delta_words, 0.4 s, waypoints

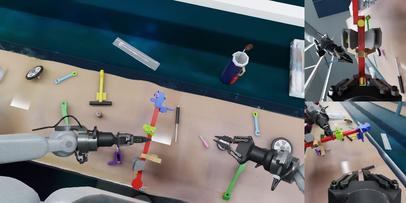R 220 895 139, -73 53 43, 48 -4 87, 14. L -13 912 141, 99 13 2, -13 96 26, 14. Camera 1060, 0 96 29, 100 0 0

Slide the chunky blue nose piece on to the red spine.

R right 70 up 7 near 32 tipnear 5 cw 7 tipright 3 close 1 L right 0 close 14
